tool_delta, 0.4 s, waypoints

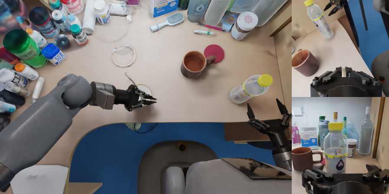R 407 723 153, -13 24 96, 99 -2 14, 103. L 18 737 159, 80 60 4, -24 38 -90, 10. Camera 855, -2 97 23, 100 2 0

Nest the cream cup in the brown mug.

L498499500500500500518
